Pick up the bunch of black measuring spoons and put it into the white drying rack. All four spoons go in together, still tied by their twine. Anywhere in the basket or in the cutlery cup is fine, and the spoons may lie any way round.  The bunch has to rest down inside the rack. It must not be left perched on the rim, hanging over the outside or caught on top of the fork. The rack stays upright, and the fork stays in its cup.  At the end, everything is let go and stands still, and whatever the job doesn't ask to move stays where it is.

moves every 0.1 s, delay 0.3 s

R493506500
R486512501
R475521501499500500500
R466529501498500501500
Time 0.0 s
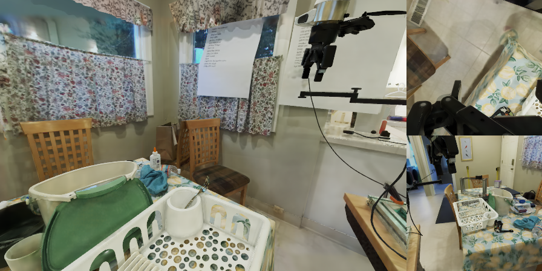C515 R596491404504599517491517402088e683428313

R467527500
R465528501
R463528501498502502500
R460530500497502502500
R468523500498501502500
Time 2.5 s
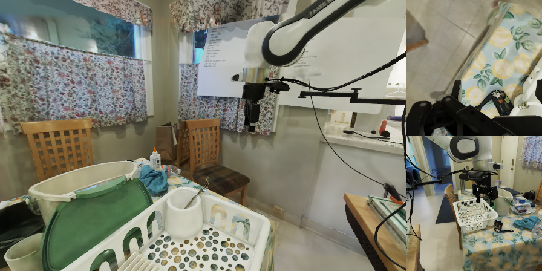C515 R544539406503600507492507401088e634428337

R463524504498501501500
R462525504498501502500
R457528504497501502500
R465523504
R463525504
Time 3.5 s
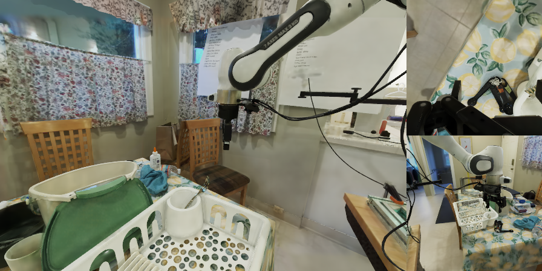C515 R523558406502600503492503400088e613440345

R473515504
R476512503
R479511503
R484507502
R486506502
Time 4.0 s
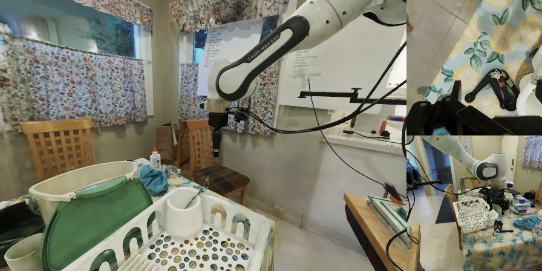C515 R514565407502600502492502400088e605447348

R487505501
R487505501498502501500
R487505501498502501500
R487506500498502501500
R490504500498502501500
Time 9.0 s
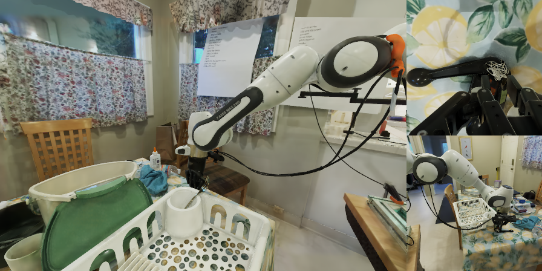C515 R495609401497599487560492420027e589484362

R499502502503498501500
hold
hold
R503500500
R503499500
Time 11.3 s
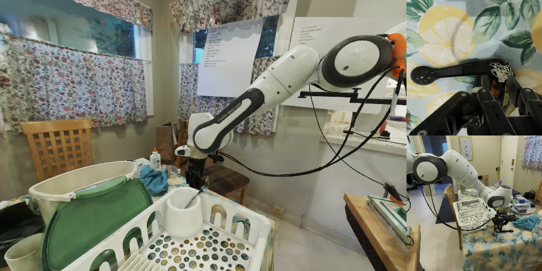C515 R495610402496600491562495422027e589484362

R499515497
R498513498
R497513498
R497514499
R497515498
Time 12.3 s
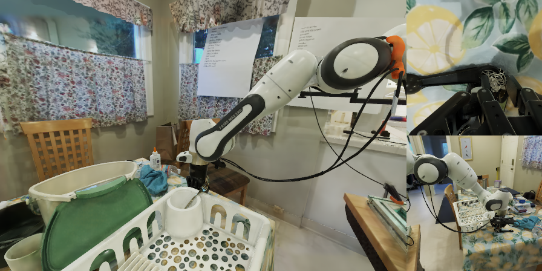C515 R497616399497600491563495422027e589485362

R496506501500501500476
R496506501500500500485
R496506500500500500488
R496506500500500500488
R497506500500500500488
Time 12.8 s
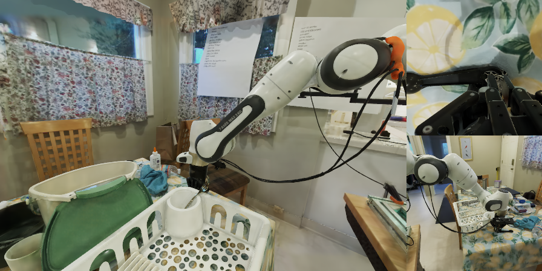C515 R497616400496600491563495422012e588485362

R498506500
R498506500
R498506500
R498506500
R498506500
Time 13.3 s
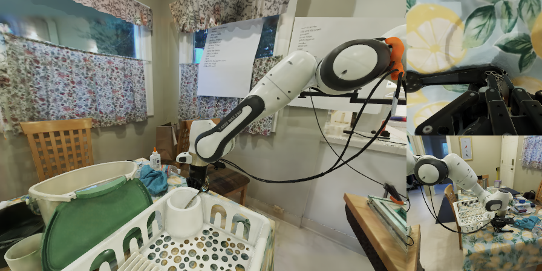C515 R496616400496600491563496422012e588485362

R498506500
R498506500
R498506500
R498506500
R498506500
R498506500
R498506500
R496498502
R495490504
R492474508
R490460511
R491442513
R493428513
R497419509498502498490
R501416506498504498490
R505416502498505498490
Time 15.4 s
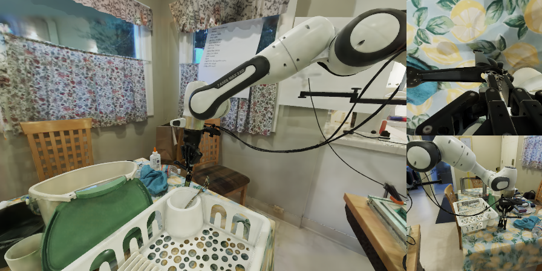C515 R488576407494600493559498419012e593470359

R503425477498505498490
R498430465498506499490
R493448454497506499490
R492465449497505498490
R492477450497504498490
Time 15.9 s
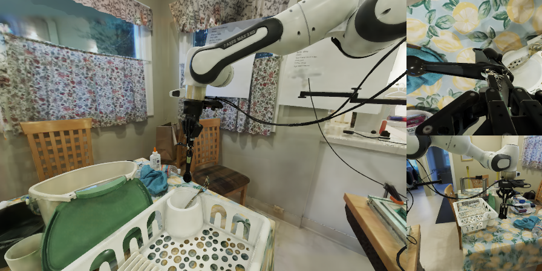C515 R488549403494600494554498416012e597460355

R493489450497504498490
R493494451497504498490
R494497451498504498490
R494499451498503499490
R493500452498503499490
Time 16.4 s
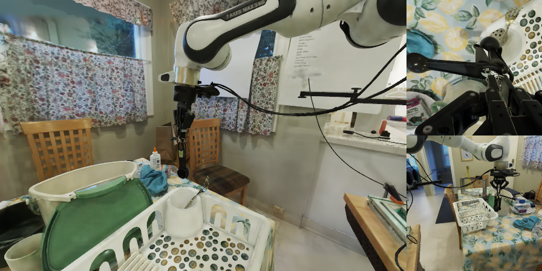C515 R481542386494600493549497413012e597456348

R492501453499503500490
R491502454499503500490
R491502455499503500490
R491502459
R494501471500502500490
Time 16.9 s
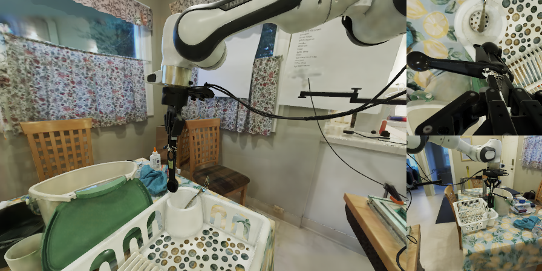C515 R476544368495600492546496411012e595456343

R494501477
R495501482500502500490
R495501484
R495500485
R495499487
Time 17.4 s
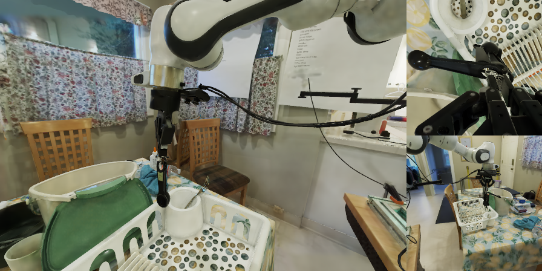C515 R473546355495599492543495410012e593457338

R496498491
R496497493501501500490
R496497493
R495497493
R495497492
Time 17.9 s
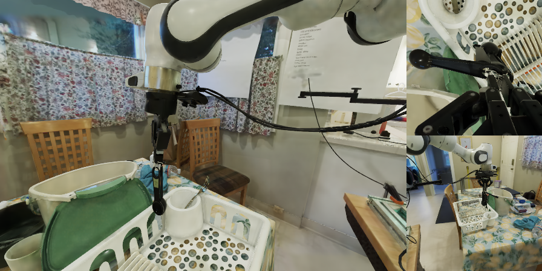C515 R472547350495599491542494410012e592457337

R495497494
R496497496
R497496499
R497496501
R497496501
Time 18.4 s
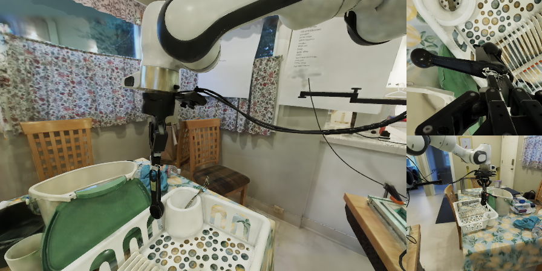C515 R471547347495600491542494409012e592458336

R498496501
R498497500
R500498500
hold
R502500501
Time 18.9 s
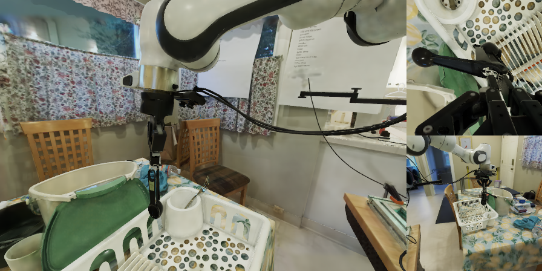C515 R470547347494600493542496409012e592458336

R502500501
hold
hold
hold
hold
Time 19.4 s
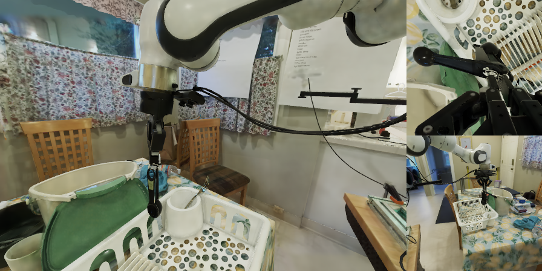C515 R470546347494600492542496409012e592458336

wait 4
R500509501
R500519501501498501490
R500533501502496501490
R499544502502494501490
R498542501502494502490
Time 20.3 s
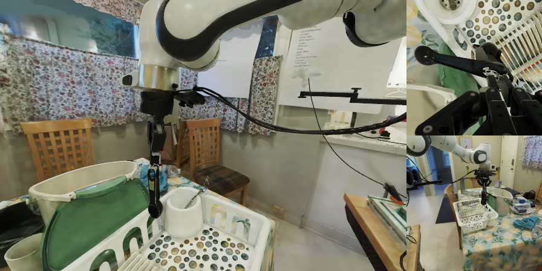C515 R471548347495600492542495409012e591459336

R498544501502493502490
R498545501502493503490
R498539501502493503490
R498536501502493503490
R499533501502493502490
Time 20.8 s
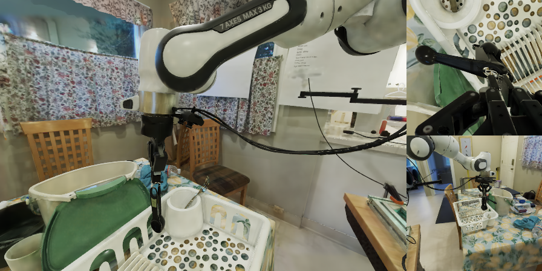C515 R471563348496600494547496412012e588464337

R499527500502494502490
R499523499502495503490
R501516499503495504490
R505512498504494504490
R510508498505494504490
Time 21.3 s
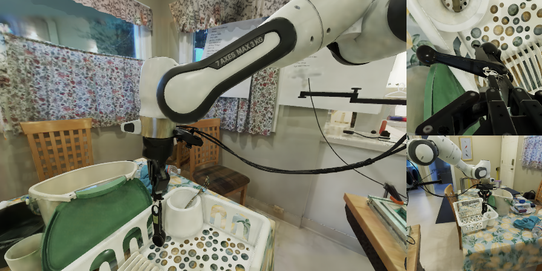C515 R471575348496600495551498414012e586468337

R514504497506493504490
R522505498507491504490
R528506499508489504490
R535507499507486504490
R540509499506484503490
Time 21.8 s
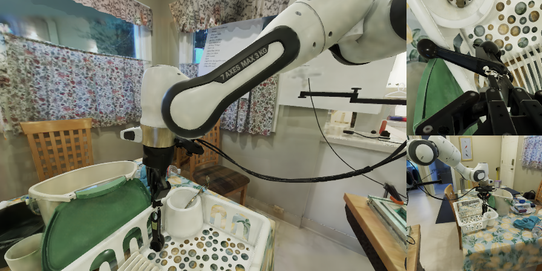C515 R471578346492600500556504418012e587467336

R546511499504480502490
R550512497502478501490
R552513495501476500490
R551512493500475500490
R552512492499475499490
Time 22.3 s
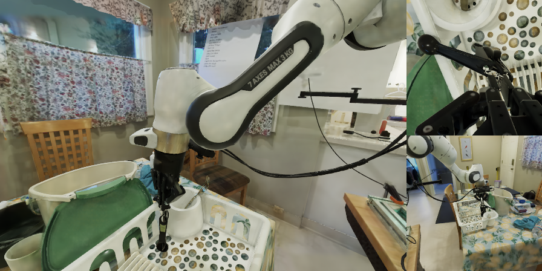C515 R479579345488599504571511431012e591459336

R552513490499475498490
R552512490499476498490
R551508491499478497490
R558513490499483495490
R561518488499488493490
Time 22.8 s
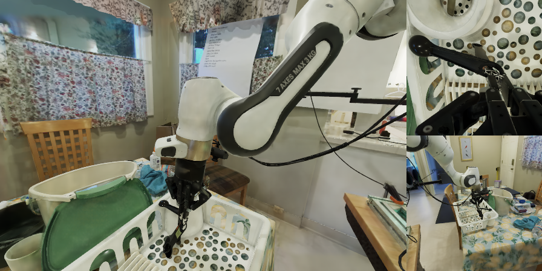C515 R491583343489599500589510455012e597453338

R552517490499492495490
R547520492499495495490
R542520494499497496490
R533515497500498497490
R530519498500500498490
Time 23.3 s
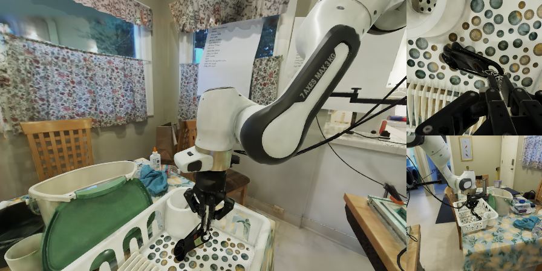C515 R508590339498600498595501469012e600450340

R526522499500501498490
R521521500
R516524502500503500490
R512523503501503500490
R509522503501503501490
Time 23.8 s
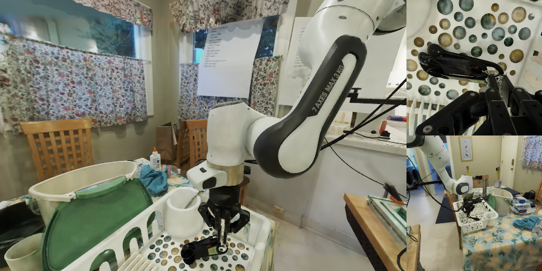C515 R518597336505600496595494470012e599450340

R507519503501503501490
R505514503501502502490
R503511503501502502490
R502510503502502502490
R502510503502502502490
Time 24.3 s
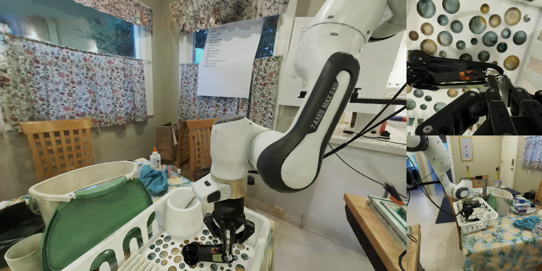C515 R521605336507600495595492468012e597454341

R502511503502502502490
R501511504502502502490
R500509504502502502490
R500506505501502502490
R499503505501502502490
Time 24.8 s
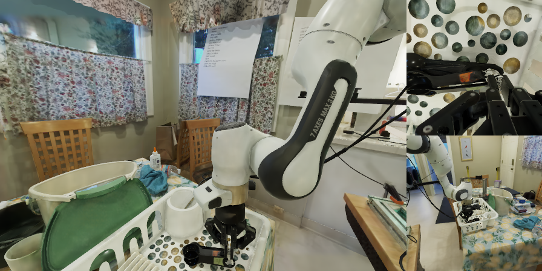C515 R522608335507600495594492467012e595455341

R499502505501502502490
R499501505501502502490
R500501504501502502490
R500501503
R502501501
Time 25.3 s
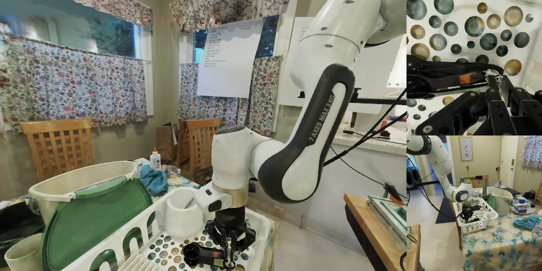C515 R522609336506600495594492467012e594456341

R503500499
R503500499
R502499499
R502498500
R501498500
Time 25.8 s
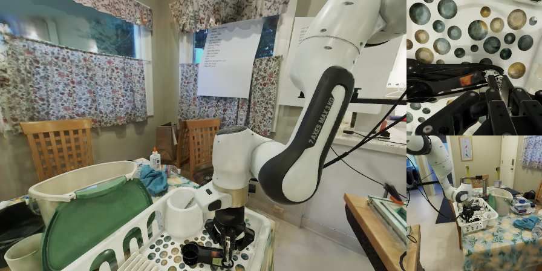C515 R521610337505600496594494466012e594456341

R501498500
R501498500
R501498500
R501498500
R501498500
R501498500
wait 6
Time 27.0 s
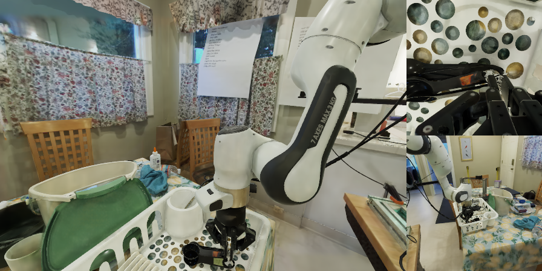C515 R522609337505600496594494465012e594456341

R499500500500499500528
R499500500500499500528
R499500500500499500528
R499500500500499500519
R499500500500499500511
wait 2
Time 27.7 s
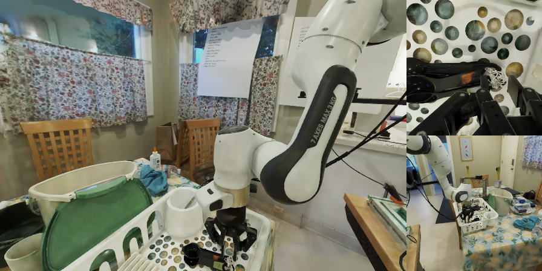C515 R522609337505600496594494465038e594456341

hold
hold
hold
hold
hold
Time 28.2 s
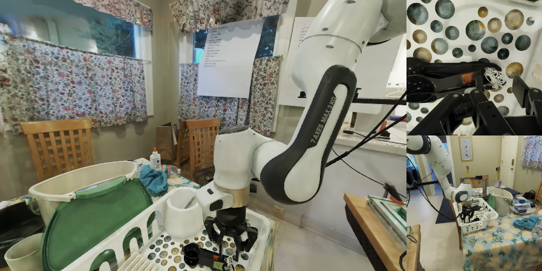C515 R522609337505600496594494466041e595456341

hold
R500491500
R500481500
R499464500
R500450500
R495436501500501499540
R491427503499501499540
R483426505499501499540
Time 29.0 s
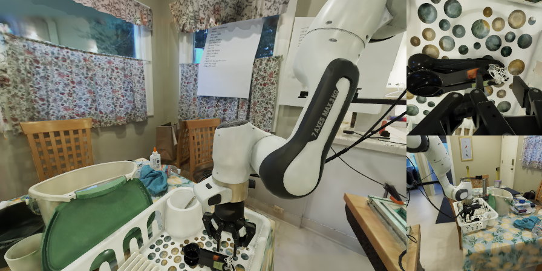C515 R519603337504600497594496466041e598452340

R475428506499500498536
R473438506499500498528
R472448506498500498519
R478463504498501498510
R482474504
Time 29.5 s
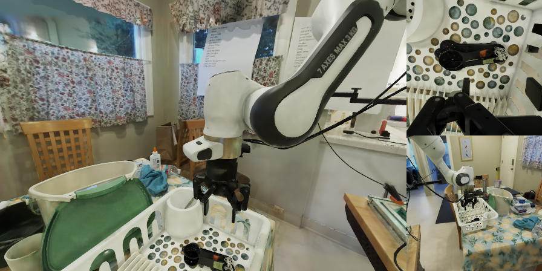C515 R511575339503600498594496466078e606443337

R490487502
R495496501
hold
R500503499
R500504499
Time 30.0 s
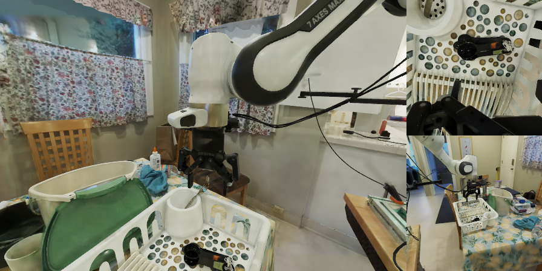C515 R505564341503600498594496466089e608441336

R500504499
R499503500
R498503500
R498502500
R498501500
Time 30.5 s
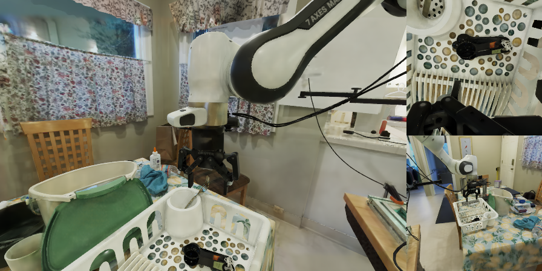C515 R505564340505600497594495465089e608441337

hold
hold
hold
hold
hold
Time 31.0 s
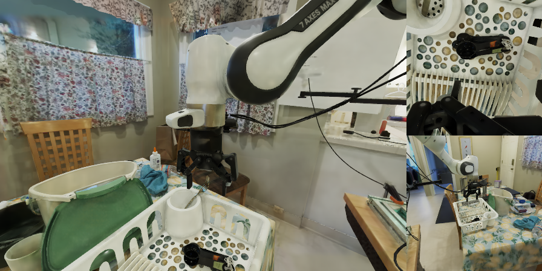C515 R504564340505600496594494465089e607442337

hold
hold
hold
hold
hold
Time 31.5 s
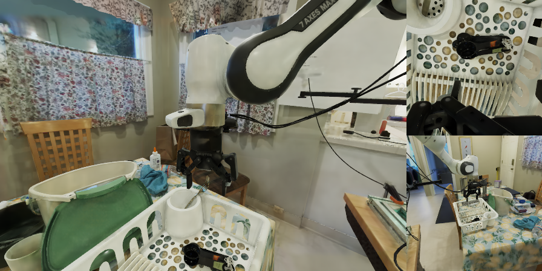C515 R504564340505600496594494465089e607442337

hold
hold
hold
hold
